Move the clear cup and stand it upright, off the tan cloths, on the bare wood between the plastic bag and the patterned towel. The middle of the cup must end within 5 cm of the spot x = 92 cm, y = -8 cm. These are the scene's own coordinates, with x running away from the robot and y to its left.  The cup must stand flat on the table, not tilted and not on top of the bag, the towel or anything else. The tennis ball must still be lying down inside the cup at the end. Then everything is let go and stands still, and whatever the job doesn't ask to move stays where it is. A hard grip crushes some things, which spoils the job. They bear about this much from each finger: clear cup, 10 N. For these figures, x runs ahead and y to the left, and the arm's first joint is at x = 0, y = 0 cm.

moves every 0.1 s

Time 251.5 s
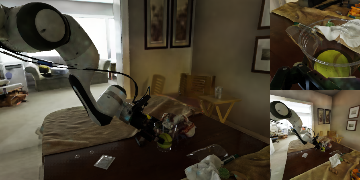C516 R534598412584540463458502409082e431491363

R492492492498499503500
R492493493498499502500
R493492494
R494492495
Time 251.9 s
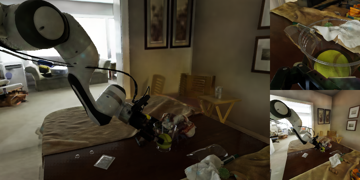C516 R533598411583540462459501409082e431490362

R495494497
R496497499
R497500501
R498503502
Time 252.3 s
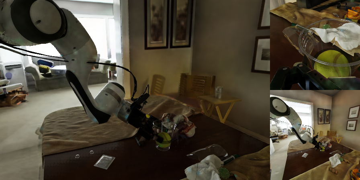C516 R532596410583541462459500409082e430487361

R499504503
R500503503
R501502502
R502502502
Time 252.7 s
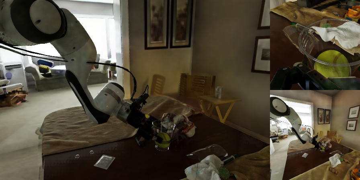C516 R531596410583541463459500409082e430487361

R502502501
R502502501
R502502501
R502501501
R502501501
R502501501
R502501501
R502501501
R502502501
R502502500
R501502500
hold
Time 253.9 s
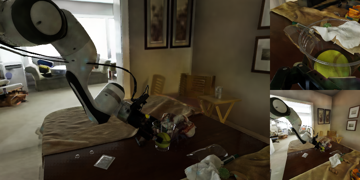C516 R531597411583541463460500409082e430488361

hold
hold
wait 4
R510498506500496500500
R520496512500492500500
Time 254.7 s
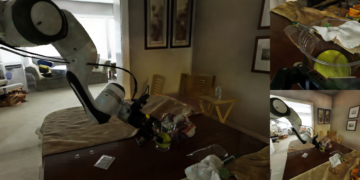C516 R532596411584541464460500408082e431488361

R533495519500486500500
R541494523499482500500
R543496524498481500500
R543497525497480500500
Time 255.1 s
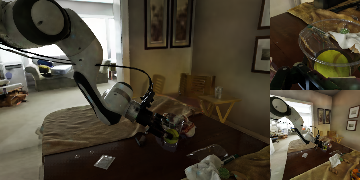C516 R543595417588542477474502403082e434489360

R543499528497479500500
R541500529497480500500
R542502529497480500500
R543504530497479499500
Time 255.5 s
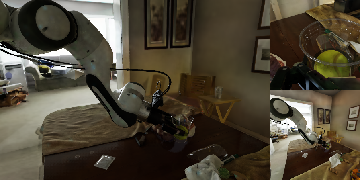C516 R555594424590542494492502400082e439493358

R542506530497479499500
R542509531498479499500
R543512532498479499500
R542512532498479499500
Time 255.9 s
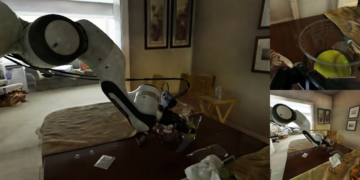C516 R567596431590543511511502401082e446502356

R540519530498479498500
R538526529498479498500
R529531524498485498500
R520533519499490498500
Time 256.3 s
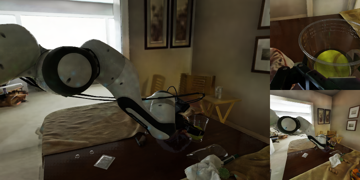C516 R576602436587543524526501403082e453518352

R511529516500494497500
R506523514500495498500
R504516512500496498500
R503512508500497499500
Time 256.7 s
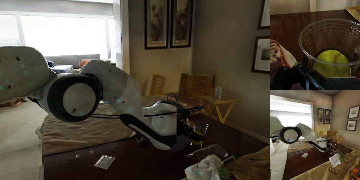C516 R578610438587542526529500404082e454531350

R503509505
R502510503
R501509503500498500506
R501509502500498500506
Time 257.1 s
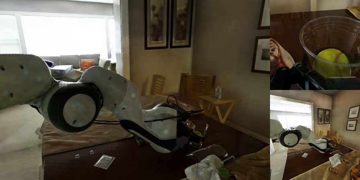C516 R578611439587541527529500404086e454536350

R499507501
R497506501
R491503499
R487502498
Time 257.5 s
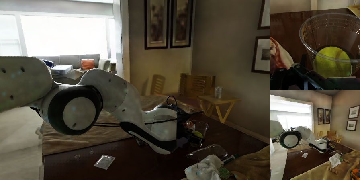C516 R578612439587541527529500404088e454537349

R478499495
R472495492
R465485487
R461477482
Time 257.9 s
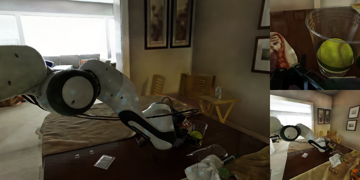C516 R571613440587540530532501405088e451527354

R460468478498502501500
R459463476498502501500
R464465477498502502500e479422504
R469469478498502502500e482434499
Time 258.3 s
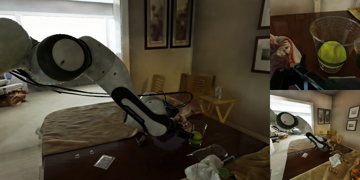C516 R564604438587540530532501405088e446510358

R477479480
R482488485
R485494489
R488497493
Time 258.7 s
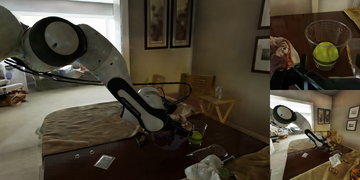C516 R561601434586542528530500405088e444502358

R489497496
R490496497
R492497497
R494498496
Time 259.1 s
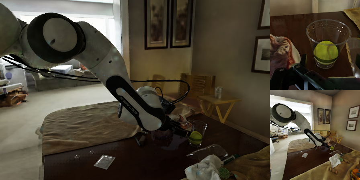C516 R559600434586542528531500405088e443500358

R497500496
R499501497
hold
R501502501
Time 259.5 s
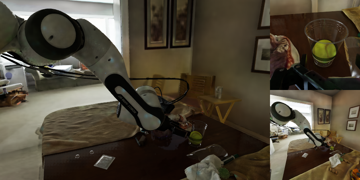C516 R558600433586542528531500405088e443499357

R501501502
R502501502
R502501502
R502501501
R502501501
R502501501
R502501501
R502501501
R502501501
R502501501
R502501501
R502501501
R501502501
R501502500
R501502500
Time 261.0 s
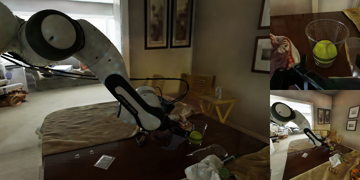C516 R559600433586542528531500405088e443499358

hold
hold
hold
hold
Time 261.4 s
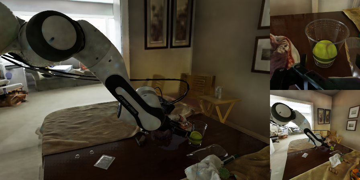C516 R559600433587542528531500405088e443500358

hold
hold
hold
hold
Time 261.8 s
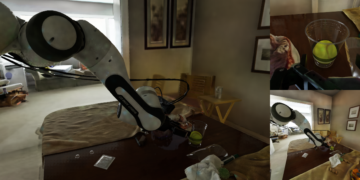C516 R559600433587542528531500405088e443500358

hold
hold
hold
hold
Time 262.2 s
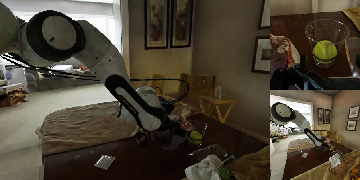C516 R559600433587542528531500405088e443500358

hold
hold
hold
hold
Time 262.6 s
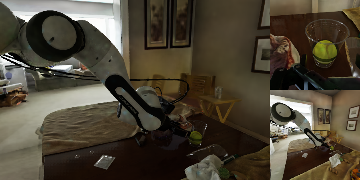C516 R559600433587542528531500405088e443500358

done
